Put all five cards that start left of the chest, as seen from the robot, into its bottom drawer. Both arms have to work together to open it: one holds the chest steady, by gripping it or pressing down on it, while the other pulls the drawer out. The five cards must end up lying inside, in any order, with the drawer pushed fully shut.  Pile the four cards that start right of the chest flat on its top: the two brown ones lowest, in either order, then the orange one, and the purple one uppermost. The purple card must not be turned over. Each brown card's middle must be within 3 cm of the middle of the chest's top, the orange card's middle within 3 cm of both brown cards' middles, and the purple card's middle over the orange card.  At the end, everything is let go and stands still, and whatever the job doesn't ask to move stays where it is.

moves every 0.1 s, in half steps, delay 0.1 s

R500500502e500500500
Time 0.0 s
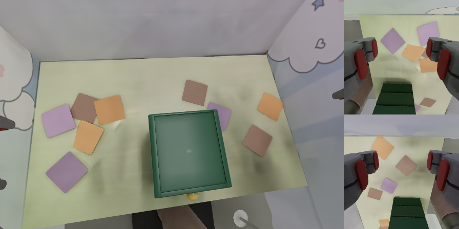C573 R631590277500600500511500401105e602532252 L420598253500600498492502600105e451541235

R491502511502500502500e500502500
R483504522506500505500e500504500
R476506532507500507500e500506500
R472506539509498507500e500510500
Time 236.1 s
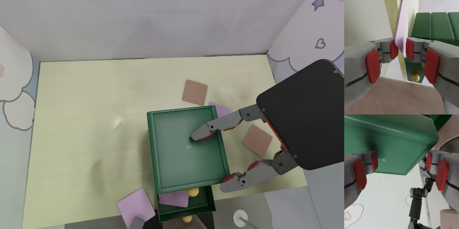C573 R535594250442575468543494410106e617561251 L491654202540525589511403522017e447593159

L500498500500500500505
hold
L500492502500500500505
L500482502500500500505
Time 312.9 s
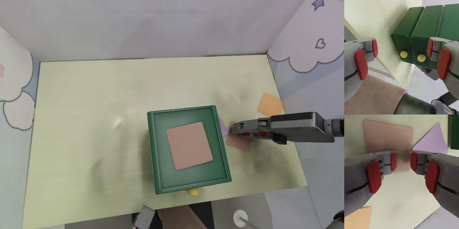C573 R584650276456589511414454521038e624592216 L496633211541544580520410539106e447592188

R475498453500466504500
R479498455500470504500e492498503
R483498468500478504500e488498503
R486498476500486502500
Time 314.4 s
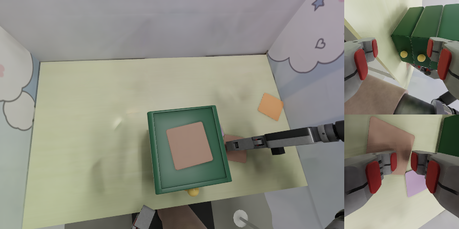C573 R577650262450586495414450490038e625592216 L496633211541544580520410539106e447592188

R483498454499476510500
R483498450499476510500e491500493
R484500446497476510500e487500495
R480498444495478510500
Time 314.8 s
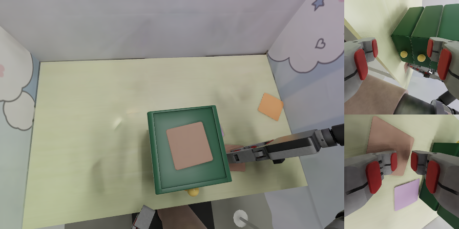C573 R574650252446583485421444475037e625592215 L496633211541544580520410539106e447592188

R480498440495482510500
R480498440495488511500
R478498439495494513500
R474500441495492513500
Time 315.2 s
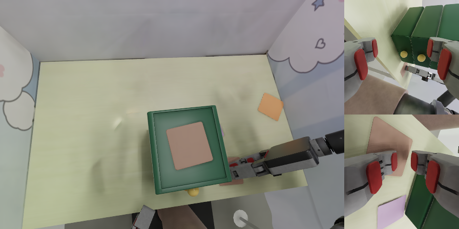C573 R569650239441577475430436469038e624593211 L496633211541544580520410539106e447592188

R470500442495488511500
R469500448495484510500e483500490
R469498454495480510500e483498504
R475498469495482506500
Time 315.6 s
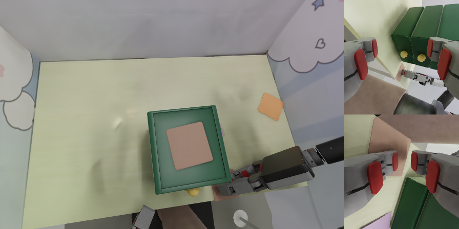C573 R563649227438571466439429464037e622594206 L496633211541544580520410539106e447592188

R484500480498484504500
R491500491500492502500
hold
hold
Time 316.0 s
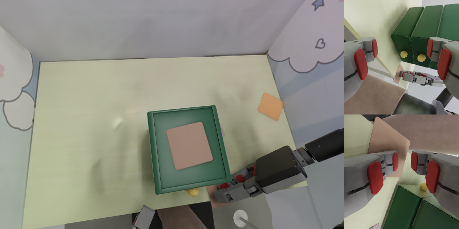C573 R560649223440569459444427461037e621594208 L496633211541544580520410539106e447592188

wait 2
R499500494
R499500490
R496500485
R494500481
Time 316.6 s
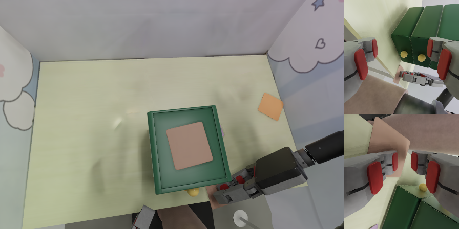C573 R559649222440569459444427460038e621594206 L496633211541544580520410539106e447592188

R496500483
R497500488
R499496494
R498494498
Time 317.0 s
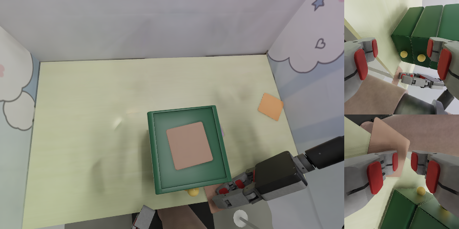C573 R559649219440569459444427460038e620595204 L496633211541544580520410539106e447592188

R500484502e507500507
R500474500e505500511
R494480495494512503500
R487488495487526507500
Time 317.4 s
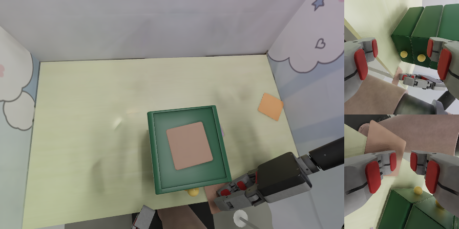C573 R559646218439568459443427462038e620595203 L496633211541544580520410539106e447592188

R463490486492522521500
R444492482500516534500
R438492477504524537500
R436492475504532539500
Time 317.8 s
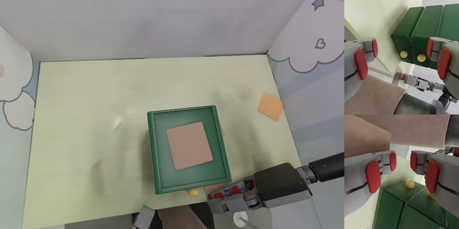C573 R549644216422554469453416473038e620595189 L496633211541544580520410539106e447592188

R453492473501542532500e499468359
R469494474495550526500e494448352
R489494469492552521500
R503494470490556519500
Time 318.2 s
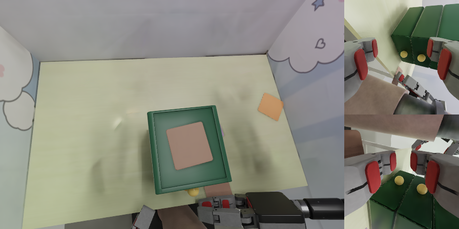C573 R540641211406533499468407484038e618586161 L496633211541544580520410539106e447592188

R524498468488556515500
R536500468487554511500e501414414
R546508465483554510500e511424433
R549510457478552514500
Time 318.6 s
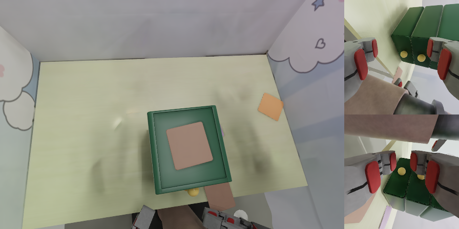C573 R544640206410523536476403503038e614569141 L496633211541544580520410539106e447592188

R548526465470550513500
R541534470464548516500
R538542482475540509500
R537550492486532498500
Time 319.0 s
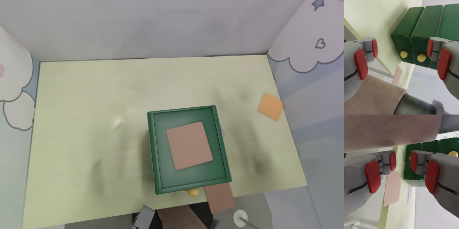C573 R554646199426526561491405530038e614562136 L496633211541544580520410539106e447592188

R530538503503518488500
R523524515518506480500
R515514512518502484500
R509508507513500489500
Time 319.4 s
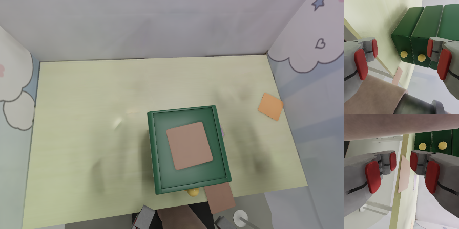C573 R559652200436529571486404526038e615565138 L496633211541544580520410539106e447592188

R506504505507500495500
hold
hold
hold
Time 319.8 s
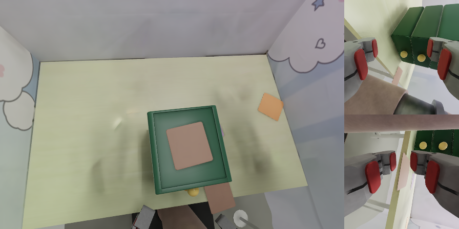C573 R560653201437528573482404521038e616568140 L496633211541544580520410539106e447592188

R497500510502500500500
R494502519504500502500
R491502529508500505500
R488500537509500507500
R488500533505500507500
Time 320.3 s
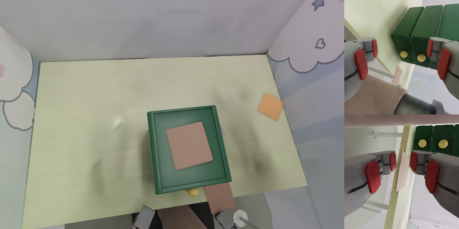C573 R559654205437524574485403518038e618571142 L496633211541544580520410539106e447592188

R491502525504500504500
R497500512504500502486
R500498502502500500486
R500498500500500500487e507492489
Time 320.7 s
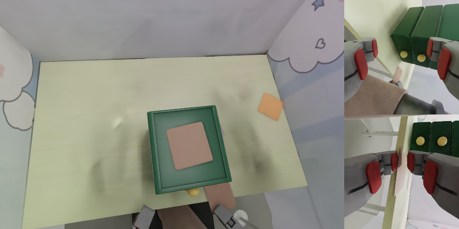C573 R558654210436520575487402515024e620576146 L496633211541544580520410539106e447592188

R500496500500500500489e509490487
R498496500500498500505
R500498500
R500490500
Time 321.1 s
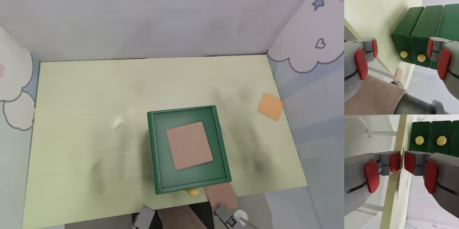C573 R558653210436519574487402514011e621574144 L496633211541544580520410539106e447592188

R502484502
R502476504498504500500
R501472506498508498500
R501476506498510498500
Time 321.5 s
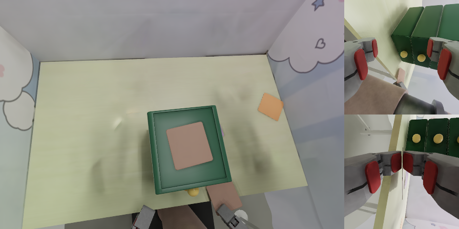C573 R559649211438520576487402515010e618570141 L496633211541544580520410539106e447592188

R502482504498508500500e490472481
R500492502e504486486
hold
hold
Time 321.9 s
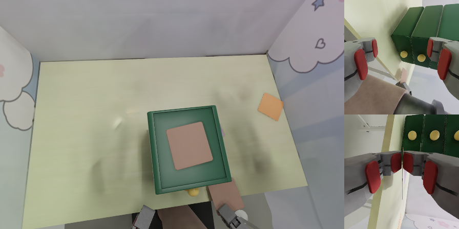C573 R558646212441521578488402517010e615565138 L496633211541544580520410539106e447592188

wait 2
R502496500509496489500
R502494500517492478500
R502492500526486469500
R502488498534482461500
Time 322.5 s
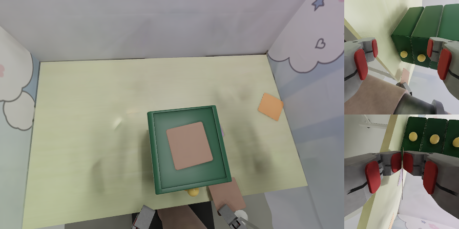C573 R559645212440520577475403506010e615565138 L496633211541544580520410539106e447592188

R498486500537478458500
R496486502539476456500
R492486501541476456500
R488488499541476456500
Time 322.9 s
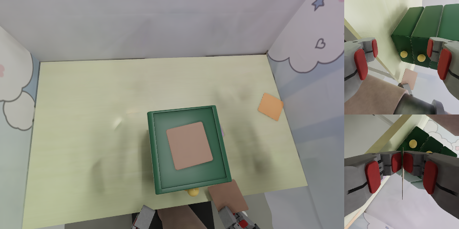C573 R558642212433519572447420472010e615564137 L496633211541544580520410539106e447592188

R486488500543474458500e505494492
R484488502543474458500e507494493
R482488502543472460500
R479488504542468462500
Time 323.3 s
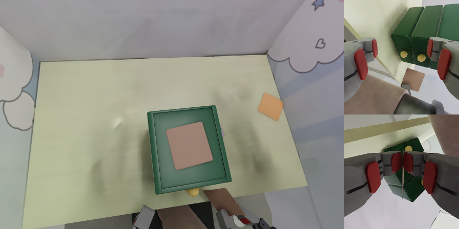C573 R555639212426520564435455439010e615563136 L496633211541544580520410539106e447592188

R473494505540464462500
R469498509540462464500
R466504512533458471500
R462512514525452477500e538546520
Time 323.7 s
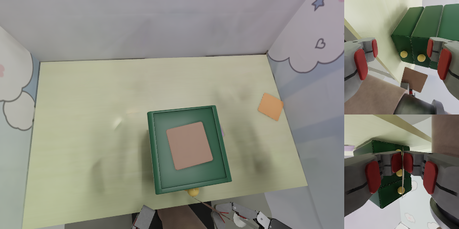C573 R549639213416524548450494414010e615565138 L496633211541544580520410539106e447592188

R464514516512452483500e552564536
R468512513501454490500
R477508512493460493500
R481502510487464495500
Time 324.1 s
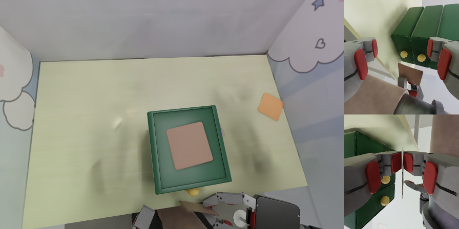C573 R541642215407532518482501402010e623579147 L496633211541544580520410539106e447592188

R489490507480468496500
R496482504476472495500
R500472498475476493500
R504460498473480493500
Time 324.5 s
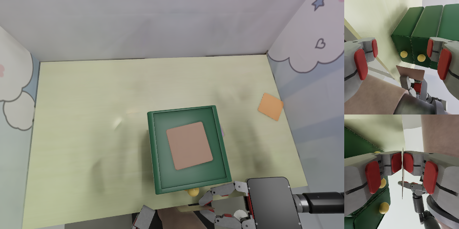C573 R539639215407535490505484401010e630591167 L496633211541544580520410539106e447592188

R504452496471484493500
R506448497469488493500
R506444497467492492500
R506442499467496492500
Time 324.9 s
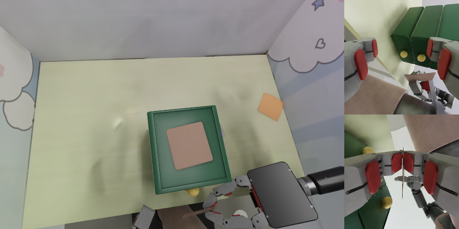C573 R540629213411536471513459410010e631596184 L496633211541544580520410539106e447592188

R502440500465498492500
R500438502463500492500
R500438504463502490500
R497438506461504490500e481496542
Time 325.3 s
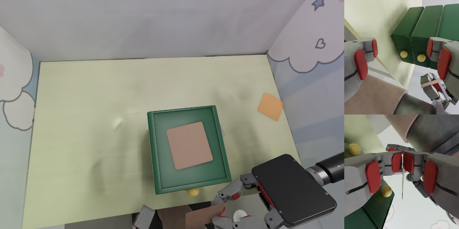C573 R541616213414531460510434426010e630596196 L496633211541544580520410539106e447592188

R495438510461506490500e480494536
R493438511461508490500
R495440513463510490500
R493442513463510488500
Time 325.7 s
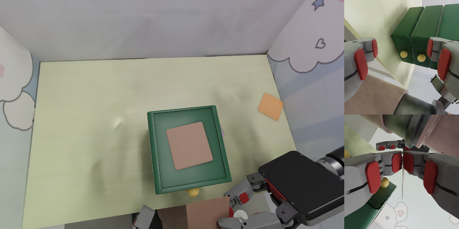C573 R540602215414526456500413450010e628595204 L496633211541544580520410539106e447592188

R490446517461508486500
R492448521461510486500
R491452525466510484500
R489458529466510480500
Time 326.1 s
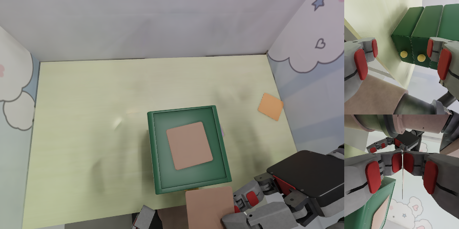C573 R538591219413522456486403479010e627593211 L496633211541544580520410539106e447592188

R486464541468512476500
R485470549471512475500
R478478572481514468500
R472488590490516461500
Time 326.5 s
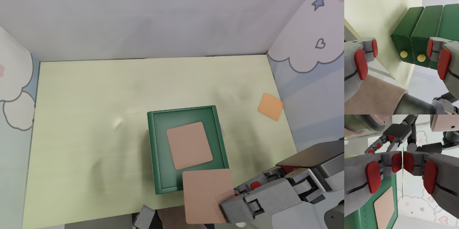C573 R535583228414528458468405504010e625587224 L496633211541544580520410539106e447592188

R469500599509518455500
R467512603523518452500
R479510566514512459500
R492506521500506466500
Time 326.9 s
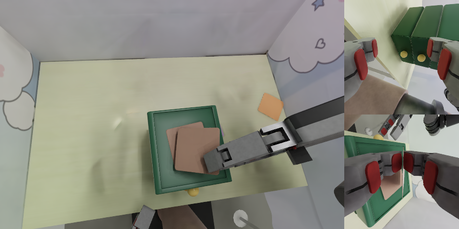C573 R529584249423558472438422506010e621572243 L496633211541544580520410539106e447592188

R497504506494504477500
R500500498493504487500
R500502496496502496500
R500500500
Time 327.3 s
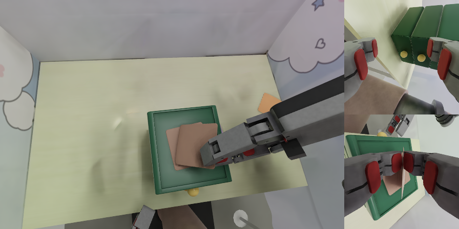C573 R528585250432568472428432511010e616564249 L496633211541544580520410539106e447592188

hold
hold
hold
R500500498500500498522
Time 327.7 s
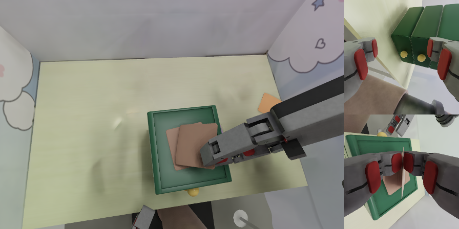C573 R528585250432568472428432511010e616563249 L496633211541544580520410539106e447592188

R500500500500500498522
R500502502500500500505
R500502500500500500506
R508488497
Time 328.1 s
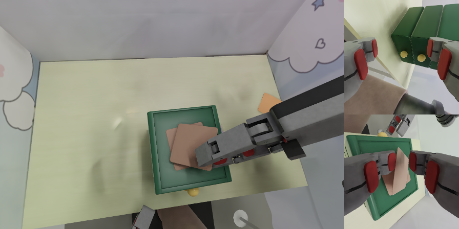C573 R528586250432568472427432511033e616563250 L496633211541544580520410539106e447592188

R519476496
R530466497e521480514
R539458496e526474519
R521472512492512517515
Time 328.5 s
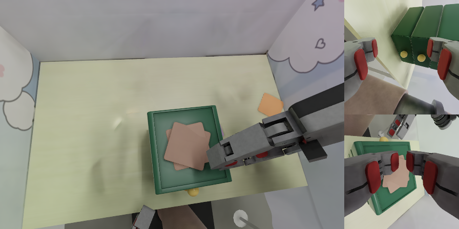C573 R533580249432568472427432511025e619562250 L496633211541544580520410539106e447592188

R501490530484524534514
R494502574498530536500
R488506613515534532506
R497514622522532522508
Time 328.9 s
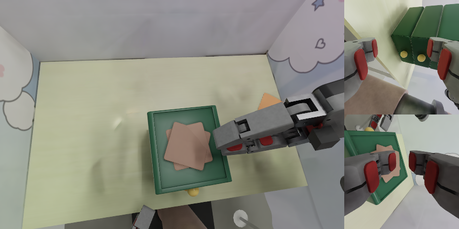C573 R533576261415550484448418523037e625573243 L496633211541544580520410539106e447592188

R505526617525528515500
R518538615524528505500
R530548610521528496500
R543554601519526490500e489518473
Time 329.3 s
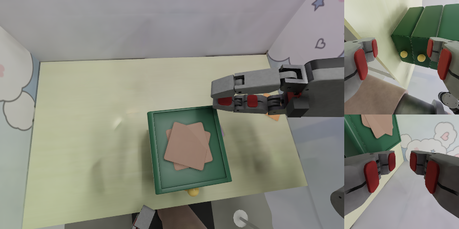C573 R536582288410542513460410517034e626582233 L496633211541544580520410539106e447592188

R552560594516526486506e487516474
R559564585512526483506
R568570578510524481500
R575572569504526480500
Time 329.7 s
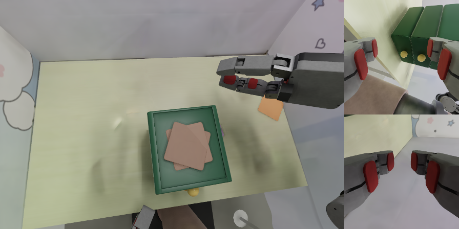C573 R548595308420549536453413515041e625586228 L496633211541544580520410539106e447592188

R582572559500528480500e488510481
R589570548496528479500e482508480
R592568538494528481507
R598566527490530483506
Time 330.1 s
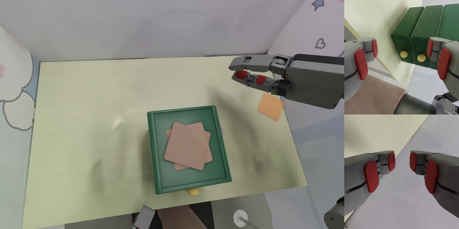C573 R567611321438560551444421526039e624588224 L496633211541544580520410539106e447592188

R605566517486532482500
R608560508486534482500e477502487
R611558498486534484500e473502489
R610552488483536486500
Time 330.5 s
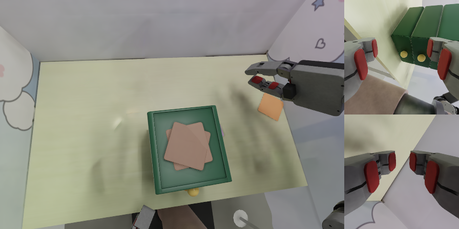C573 R590624324461572557444432547034e622589221 L496633211541544580520410539106e447592188

R613546482484538484507
R611544476481540486506
R608546469481544490500
R581544477482546500500
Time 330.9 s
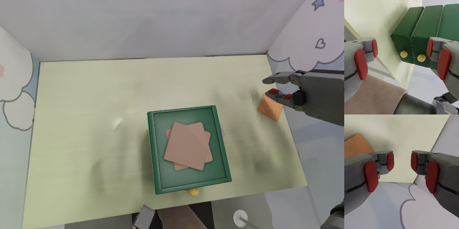C573 R615635320486583554456446572041e619589220 L496633211541544580520410539106e447592188

R556544480481548510500
R525532491486534515500
R498520500494520515507
R496508502499512508505
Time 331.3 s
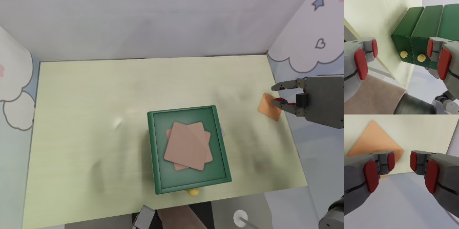C573 R626643316496588547484453587041e616588221 L496633211541544580520410539106e447592188

hold
Re512502501
Re512502503
R502502500498498500506
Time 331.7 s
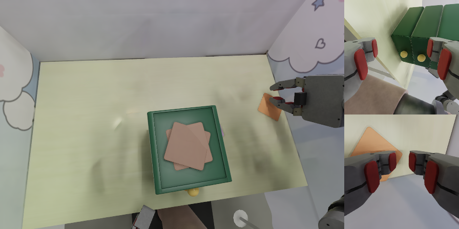C573 R625644317495588547488453587034e615587221 L496633211541544580520410539106e447592188

R500500500500500500506
hold
hold
hold
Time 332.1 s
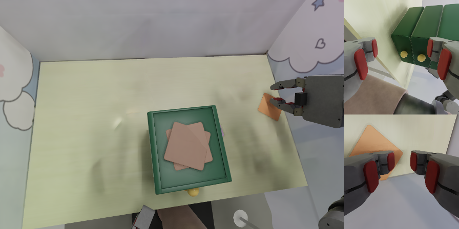C573 R626644317495588547488453587036e616588221 L496633211541544580520410539106e447592188

R500500500500500500506
R500500500500500500508
hold
hold
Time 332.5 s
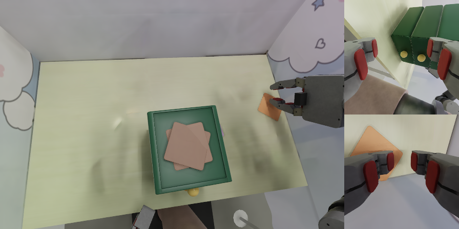C573 R625644317495588547488453587041e616588221 L496633211541544580520410539106e447592188

hold
hold
hold
R500500500500500500507
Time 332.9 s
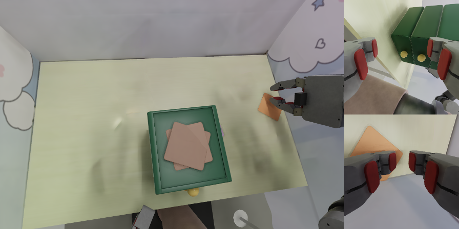C573 R625644317495588547488453587034e616588221 L496633211541544580520410539106e447592188

R500500500500500500506
hold
hold
hold
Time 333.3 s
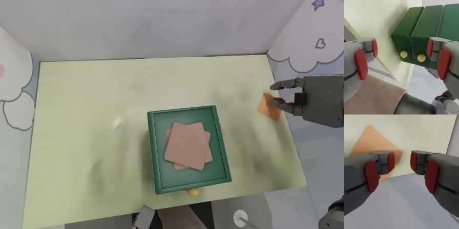C573 R625644317495588547488453587038e616588221 L496633211541544580520410539106e447592188

hold
R500500500500500500506
R500500500500500500507
hold
